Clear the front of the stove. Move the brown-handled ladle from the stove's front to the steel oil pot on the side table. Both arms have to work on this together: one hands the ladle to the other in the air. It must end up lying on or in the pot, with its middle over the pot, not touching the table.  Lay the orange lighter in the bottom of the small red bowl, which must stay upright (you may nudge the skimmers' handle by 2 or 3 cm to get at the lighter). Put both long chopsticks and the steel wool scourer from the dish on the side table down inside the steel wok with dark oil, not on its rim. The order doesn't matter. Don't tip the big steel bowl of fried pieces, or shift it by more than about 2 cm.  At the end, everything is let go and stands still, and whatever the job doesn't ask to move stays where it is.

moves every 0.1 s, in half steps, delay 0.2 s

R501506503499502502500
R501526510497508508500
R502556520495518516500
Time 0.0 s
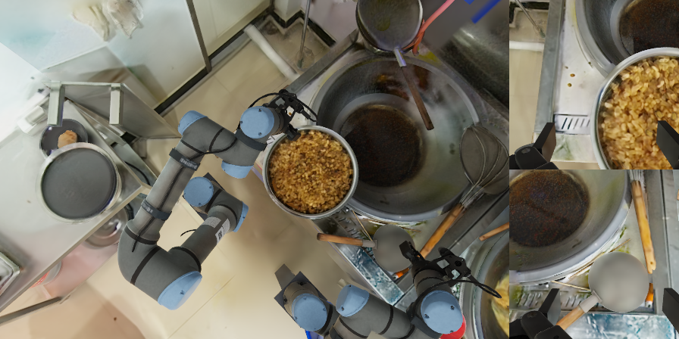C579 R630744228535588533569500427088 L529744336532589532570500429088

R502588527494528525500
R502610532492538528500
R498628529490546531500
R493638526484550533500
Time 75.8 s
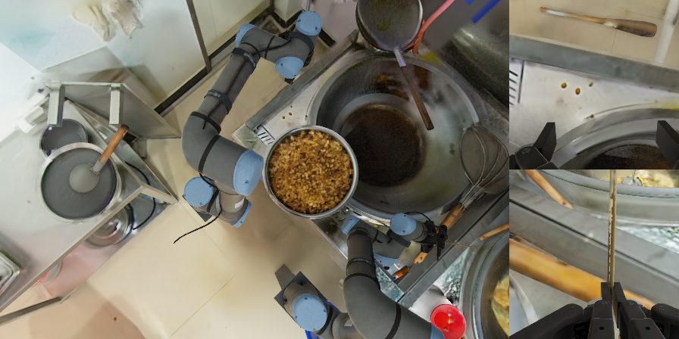C579 R688820234573565479472500404005 L544782398501600500558500581087

R498500492
R498500492
R500500493
R500498493
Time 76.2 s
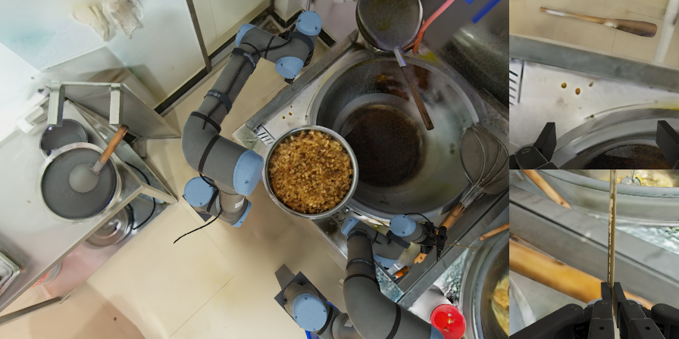C579 R687820233573565479472500404005 L544782398501600500558500581087

R499498494
R498498496
hold
hold
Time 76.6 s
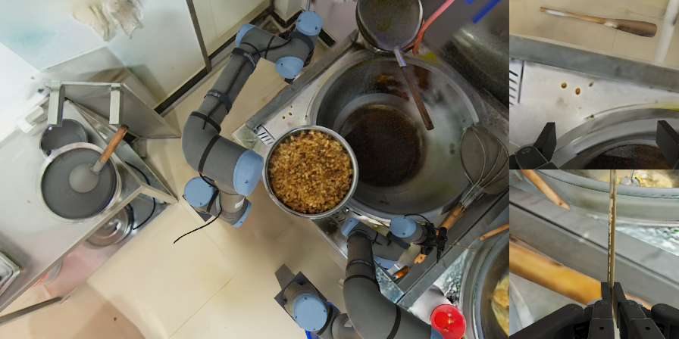C579 R687820233573565479472500404005 L544782398501600500558500581087

hold
R494482499501500506496
R490462501504500512496
R477454500511504523496
R466462493517506534496
R458468488520506540496
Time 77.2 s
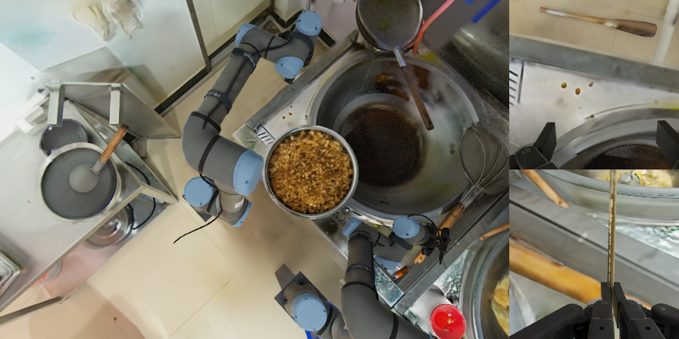C579 R686816232570569480472500404005 L544782398501600500558500581087

R458468488520506540496
R457468490520506540496
R457468490518506539496
R458468488520506540496
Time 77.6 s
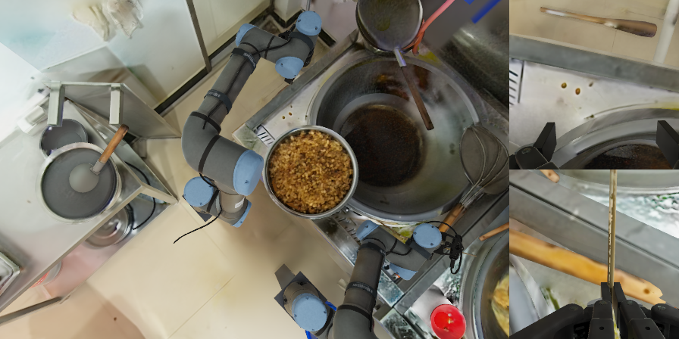C579 R678811231550586487468504405005 L544782398501600500558500581087

R458468488518506539496
R458468488520506540496
R458466488520506540496
R460468489520506540496
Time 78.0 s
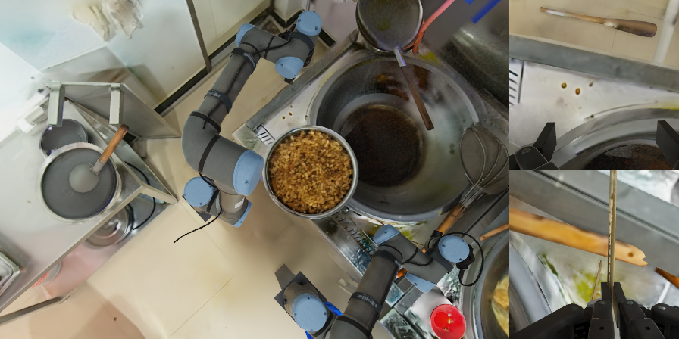C579 R670805229526597496463506407005 L544782398501600500558500581087

R459466491518506539496
R465472492515504533496
R470478491514504527496
R484490495508502514496
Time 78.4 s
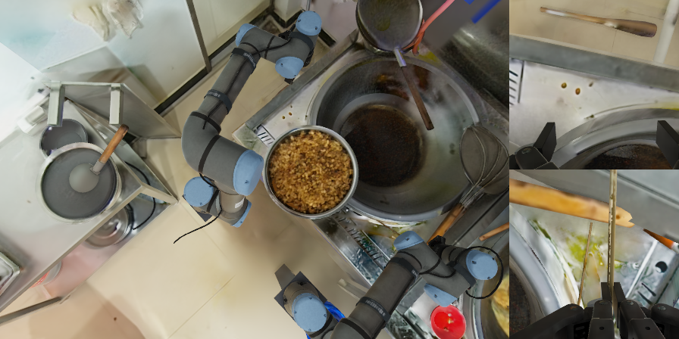C579 R662799227501600507458507409005 L544782398501600500558500581087

R494496499503502507496
hold
hold
hold
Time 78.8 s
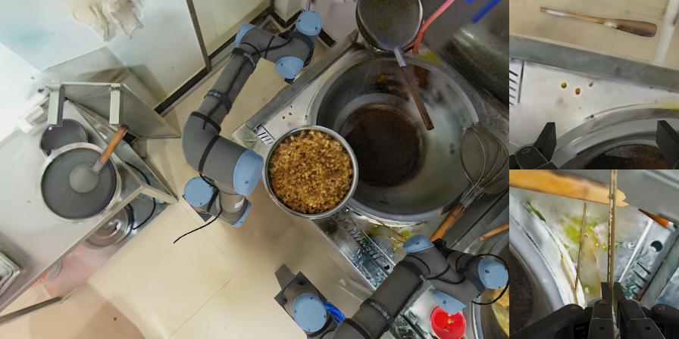C579 R659797226492599512456507410005 L544782398501600500558500581087

hold
R491508492501498506496
R461530476504498524496
R420554455509496546496
R384564445517500567496
R367552446526506575496
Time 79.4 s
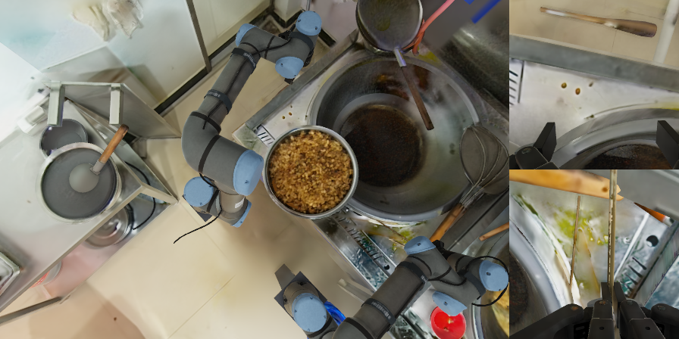C579 R655800223483598513457505410005 L544782398501600500558500581087

R374530457534514575496
R395508472537520565496
R425496484534522552496
R457494494522518533496
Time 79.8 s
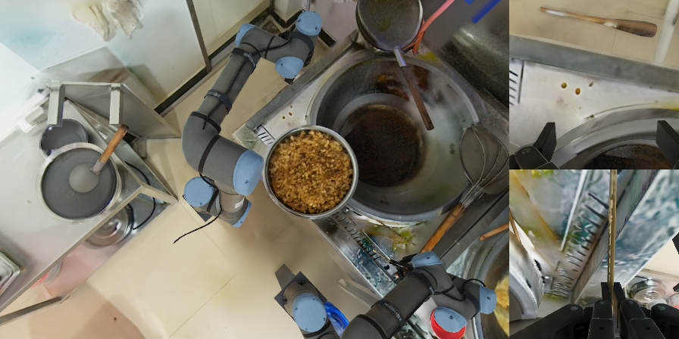C579 R633808215444577530452499412005 L544782398501600500558500581087

R482498498509508515496
R496500500
hold
hold
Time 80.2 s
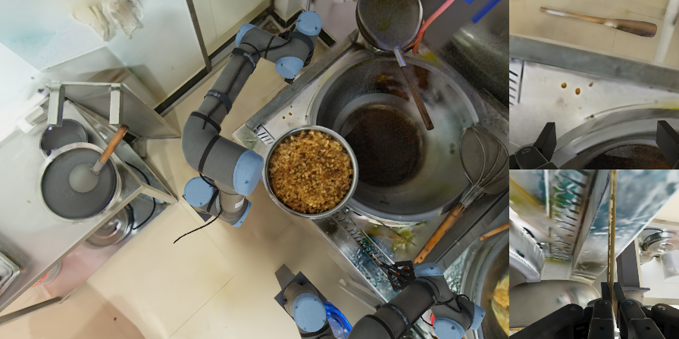C579 R625808213434560545444500417005 L544782398501600500558500581087

hold
R506508494499502497496
R514516490
R518524486
R518524486499500497496
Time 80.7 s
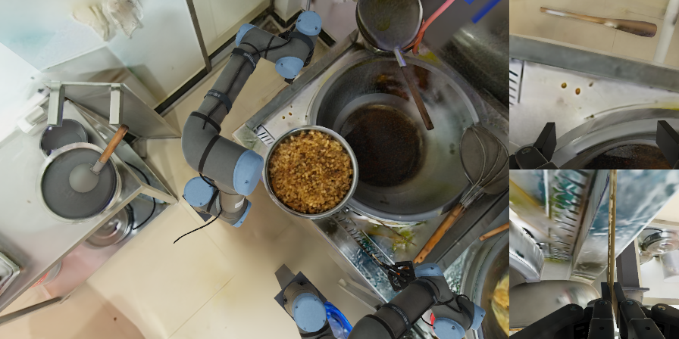C579 R626808213434560545444500417005 L544782398501600500558500581087

R517522487
R516518489498500496496
R512516491
R510510495
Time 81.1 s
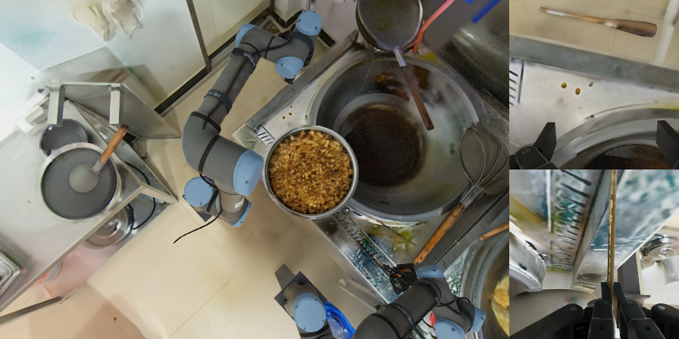C579 R629812210435562545443500418005 L544782398501600500558500581087

R508510495
R510510495
R511512493
R510510495
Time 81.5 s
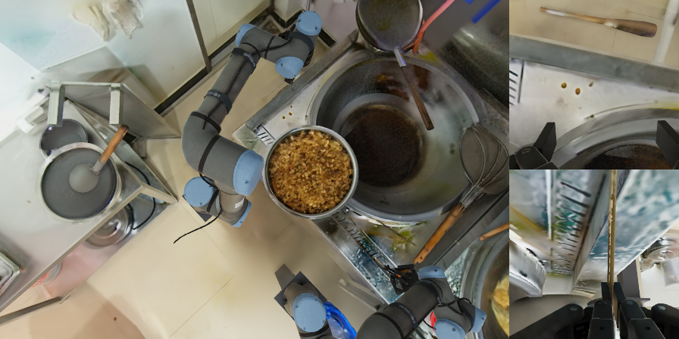C579 R631814209436562544443500418005 L544782398501600500558500581087

R508510495
R508508495
R508508495
R508508495
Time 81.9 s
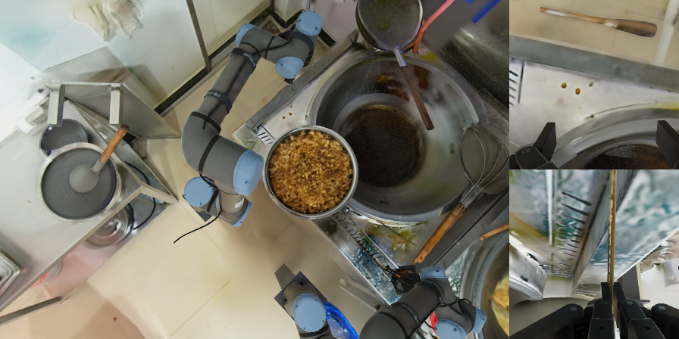C579 R632816208436562544443500418005 L544782398501600500558500581087

R507508497
R505506496
R505504496
R505504496
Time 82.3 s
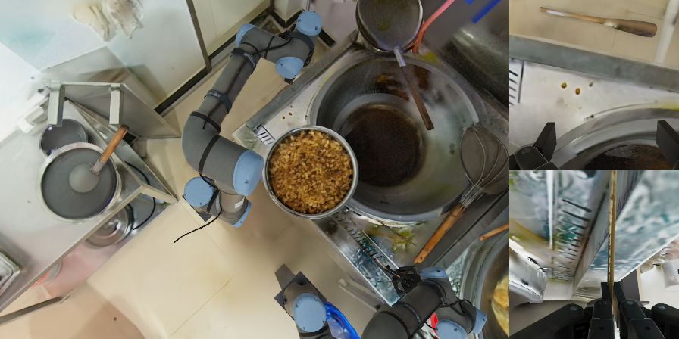C579 R633818207436562544443500418005 L544782398501600500558500581087

R504506498
R504506498
R504504498
R504504498
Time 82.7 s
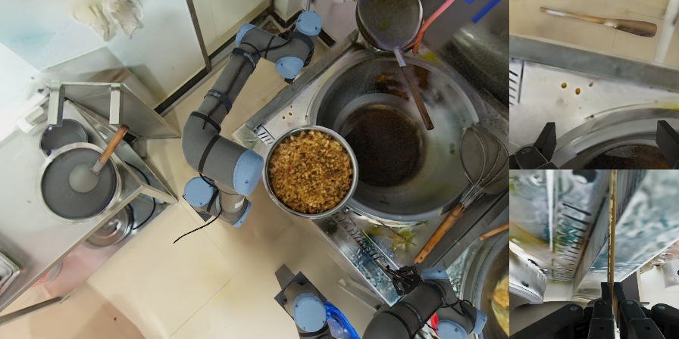C579 R634818207436562544443500418005 L544782398501600500558500581087

R503504499
R504504498
R504504498
R504504498
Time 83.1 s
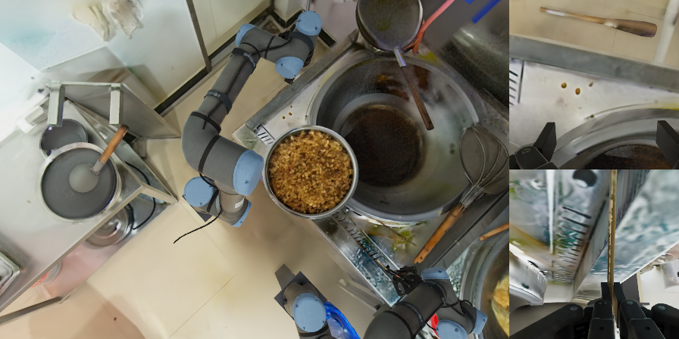C579 R635819207436562544443500418005 L544782398501600500558500581087

R504504498
R504504498
R504502498
hold
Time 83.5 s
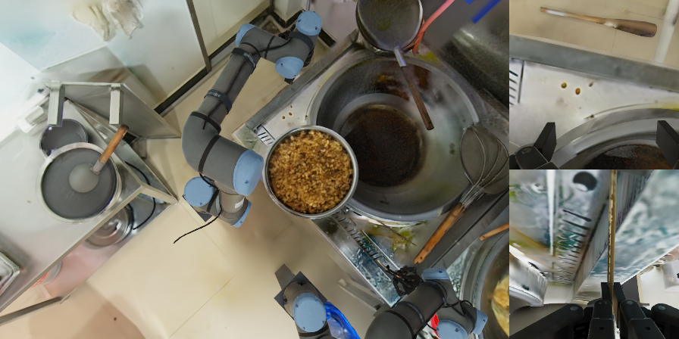C579 R635820206436562544443500418005 L544782398501600500558500581087

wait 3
R495502509
R491502515
R486502522
R486500522
R485498524
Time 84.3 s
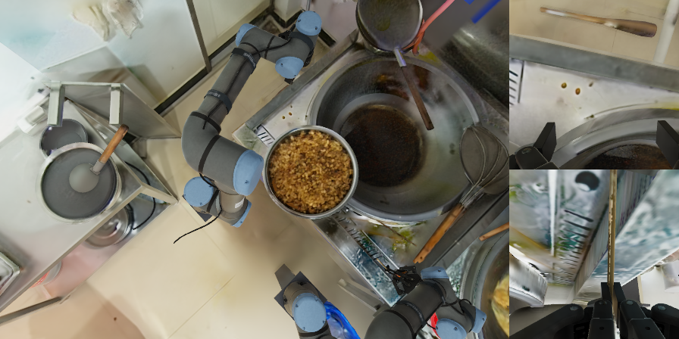C579 R635820208436562544443500418005 L544782398501600500558500581087

R485498524
R488498528
R493500531
R495500523
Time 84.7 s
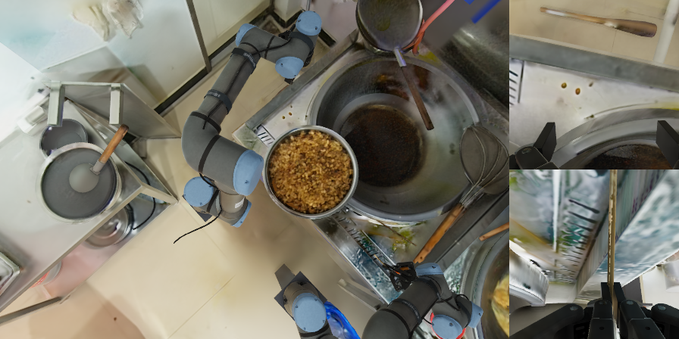C579 R632820212436563544443500418005 L544782398501600500558500581087

R495500523
R495500527
R497498524
R500498519
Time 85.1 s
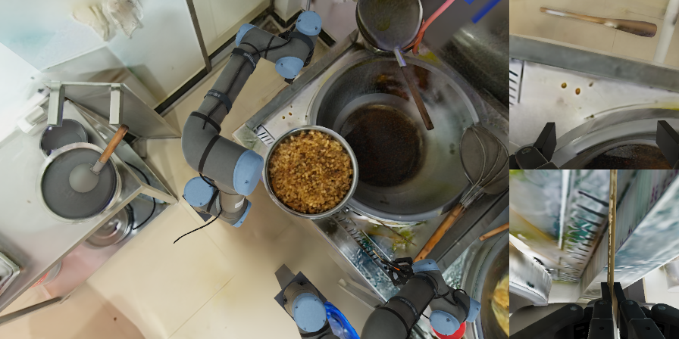C579 R632820216436563544443500418005 L544782398501600500558500581087

R503500518
R505500526
R506500528
R504498517
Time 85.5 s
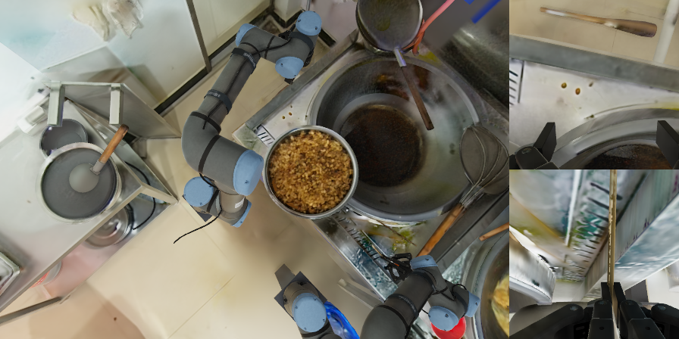C579 R632820220436563544443500418005 L544782398501600500558500581087

R502498508
R501478503498498499496
R501458503
R503432521495500490496
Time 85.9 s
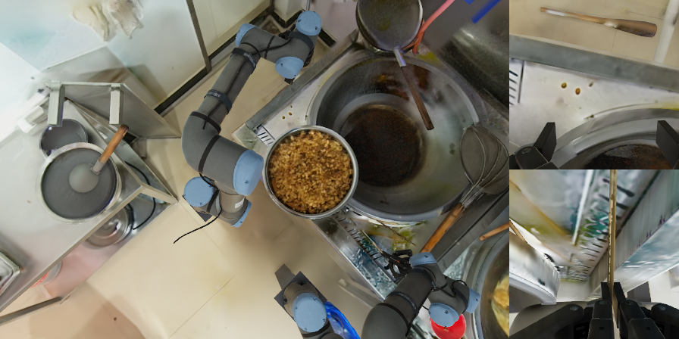C579 R632820223436563544443500418005 L544782398501600500558500581087

R506420536490500482496
R512414557485498474496
R517416564484496473496
R519424573487494475496
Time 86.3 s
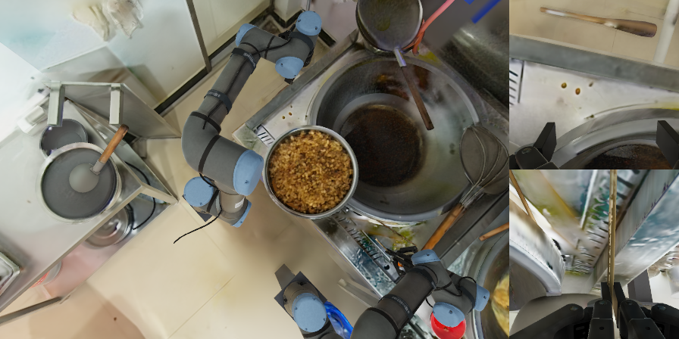C579 R633808227440569541444500417005 L544782398501600500558500581087

R520428574492490479496
R518444563498488485496
R516454550500488488496
R508478526500492496496
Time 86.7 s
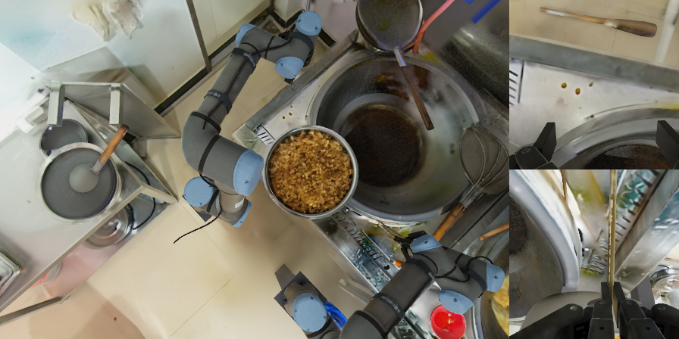C579 R637795239449580533448502415005 L544782398501600500558500581087

R503490511
hold
hold
hold
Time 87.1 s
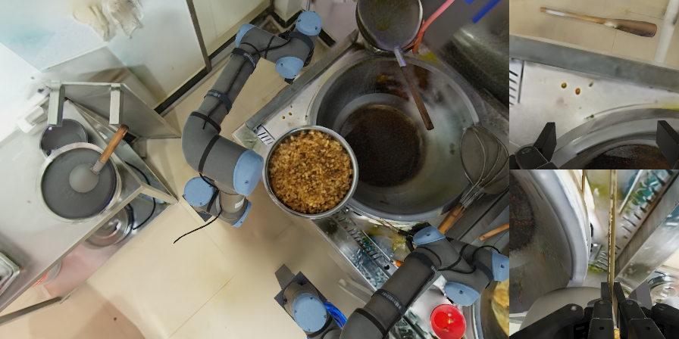C579 R638791244450581530452504412005 L544782398501600500558500581087

R506504509501498498496
R524518529501492494496
R549540561502482489496
R573564595503474483496
R587590625505466480496
R593616649506460475496
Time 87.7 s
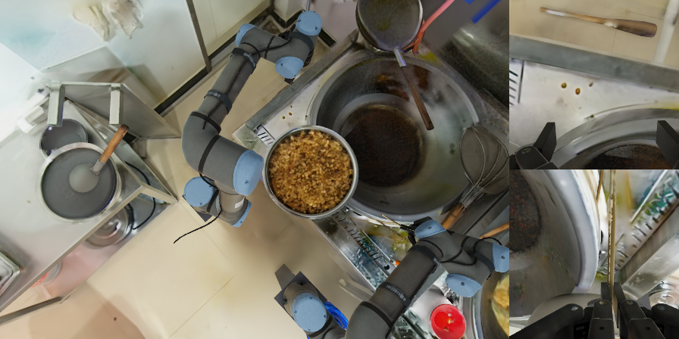C579 R644795251452583528459506409005 L544782398501600500558500581087

R592642670506454475496
R585666682505452473496
R572686688505450473496
R551700684505450473496
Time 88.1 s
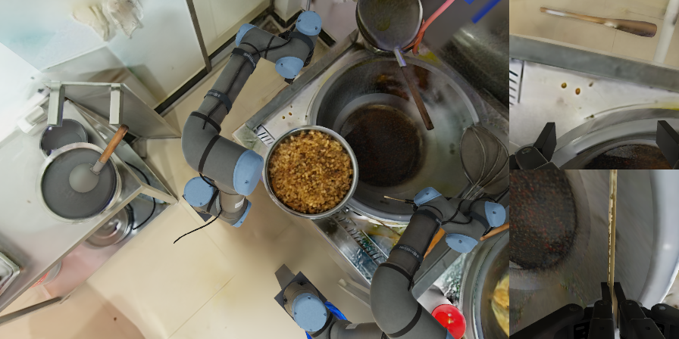C579 R661817279459589519485514402005 L544782398501600500558500581087

R532704673507452474496
R515700655506456475496
R502686633505462480496
R493660606503468483496
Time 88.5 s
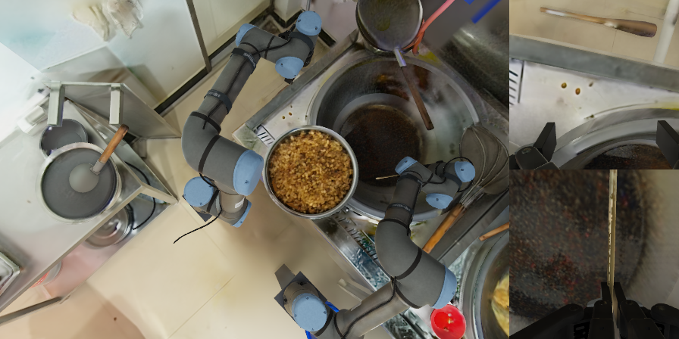C579 R670852311470595512518518403005 L544782398501600500558500581087

R489622578503476488496
R490576546501484491496
R495536520500492496496
R498510503
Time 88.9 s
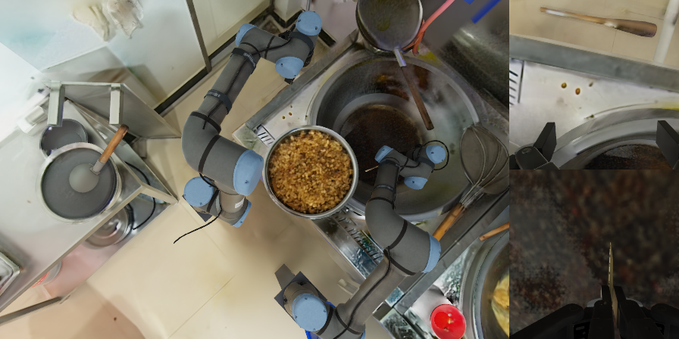C579 R669879330478597509538517409005 L544782398501600500558500581087

hold
hold
hold
R498502499500500500520
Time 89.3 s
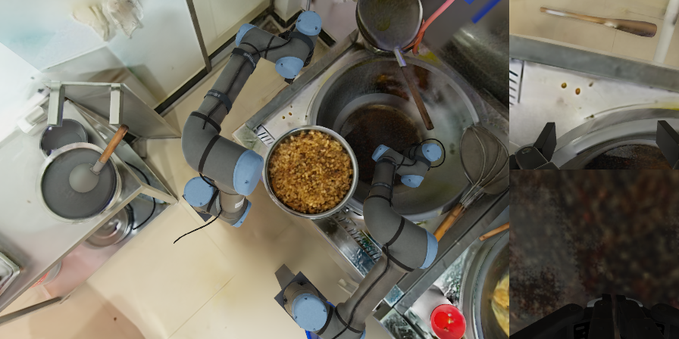C579 R669882331479597509540517410005 L544782398501600500558500581087

R500502500500500500520
R500500500500500500519
R500500500500500500507
R500474493500506500500
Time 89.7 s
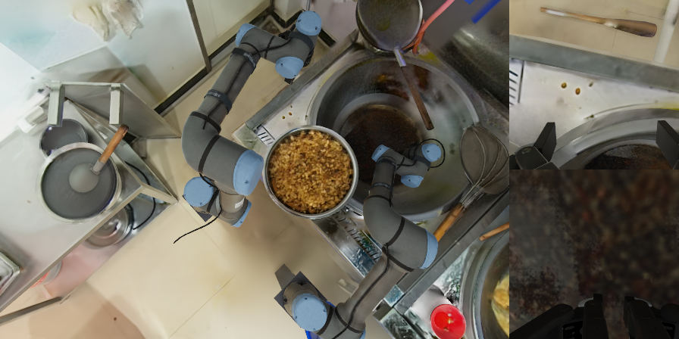C579 R669882331479597509540517410021 L544782398501600500558500581087

R500448486498514499500
R500422458496522500500
R502414433494526499500
R501414411494528499500
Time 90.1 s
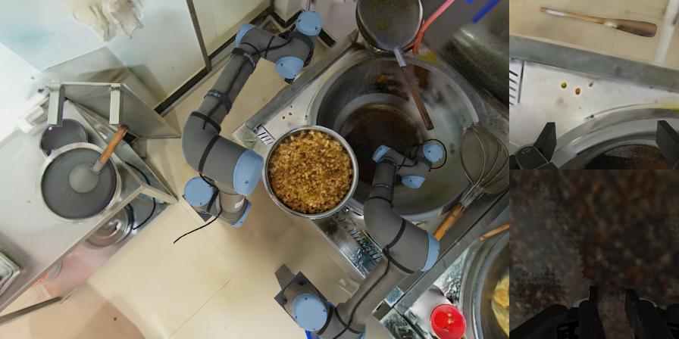C579 R668877329480597509536516408025 L544782398501600500558500581087

R502416409497530498500
R502418405497530498500
R501418404497530498500
R501418404495528497500
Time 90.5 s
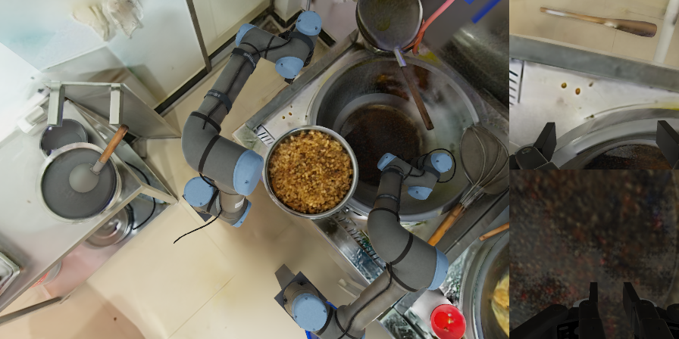C579 R668862314482598509519512403025 L544782398501600500558500581087

R501418404495530497500
R502418405495530497500
R501418404495530497500
R501420404494528499500
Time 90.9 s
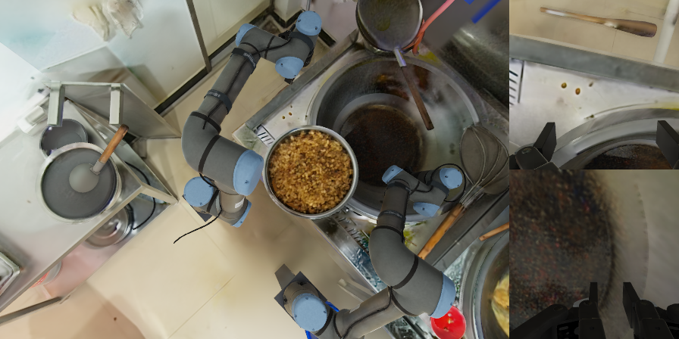C579 R668848297485599509501509400025 L544782398501600500558500581087

R499418403494528499500
R499420403496530500500
R499420403497530498500
R499422403495530497500
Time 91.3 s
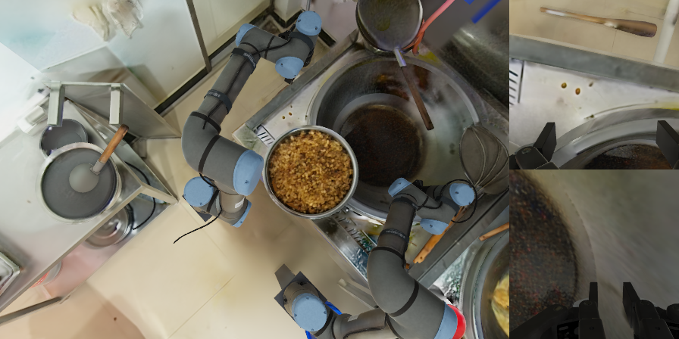C579 R668833279488599508483505402025 L544782398501600500558500581087

R500424401495528497500
R499426398494528499500
R500428397496530500500
R498432397495530497500
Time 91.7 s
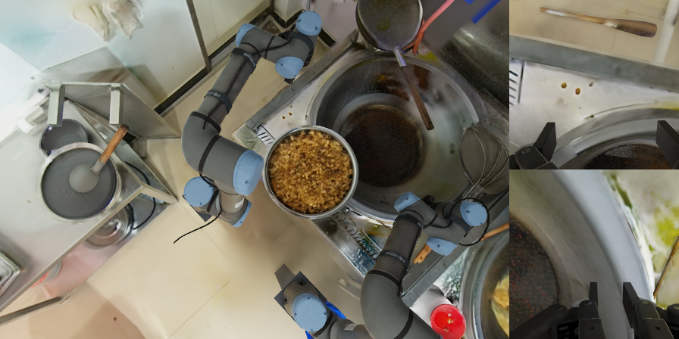C579 R668819262491599506466503406025 L544782398501600500558500581087

R499434396495530497500
R498444412495524497500
R499454429496520500500
R500476462498510499500
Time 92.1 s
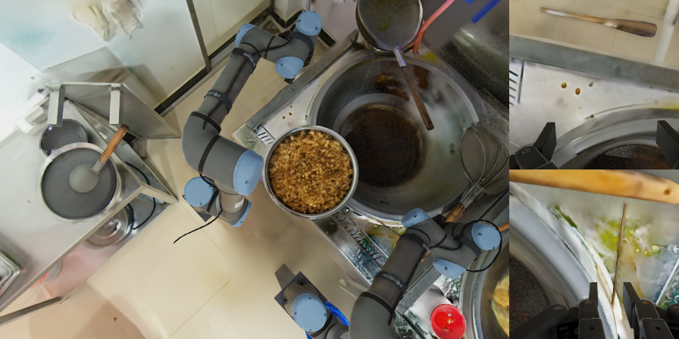C579 R667807243493600505449501414025 L544782398501600500558500581087

R501490484
hold
hold
hold
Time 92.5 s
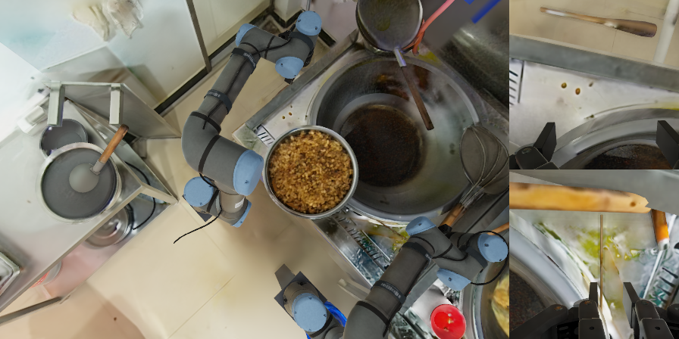C579 R667803237494600504444500417025 L544782398501600500558500581087

R502518501
R507566507
R511626509
R507670507
R497680501
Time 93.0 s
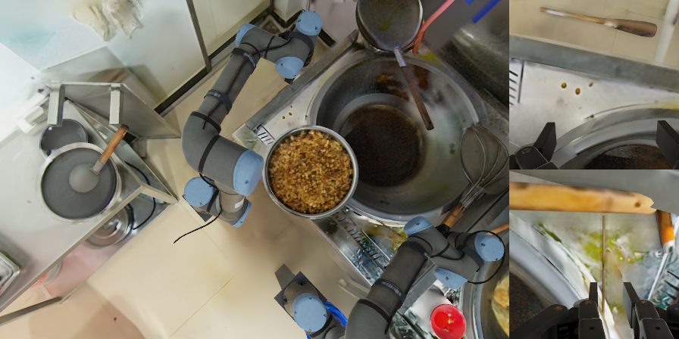C579 R668810237494600504444500417025 L544782398501600500558500581087

R490658494500498500500
R488608493
R493550496
R497514498
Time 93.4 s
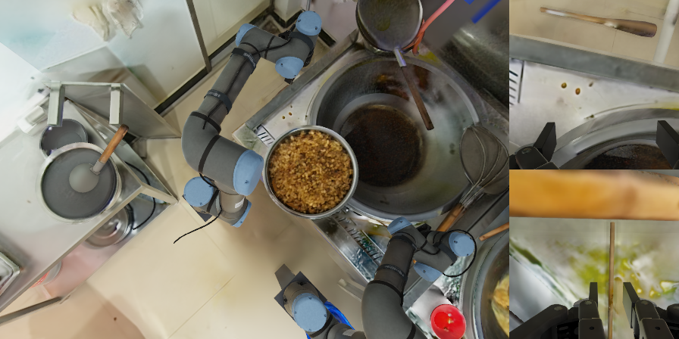C579 R668839237494600504444500417025 L544782398501600500558500581087

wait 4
R500502500
R500504500
R500506500
R500506500
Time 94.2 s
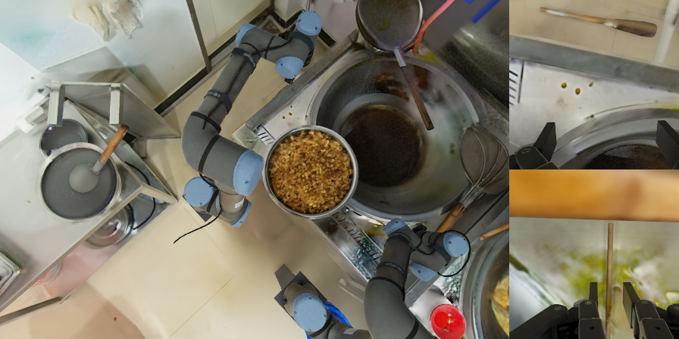C579 R667843237494600504445500417025 L544782398501600500558500581087

R500506500
R500506500
R500506500
R500506500
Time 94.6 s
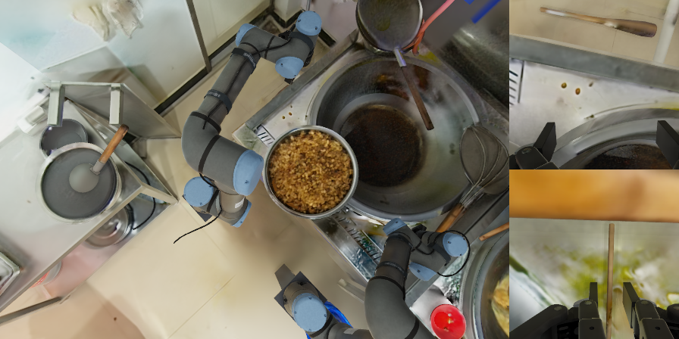C579 R667844237494600504445500417025 L544782398501600500558500581087

R500506500
R498506499
R498504499
R500500500
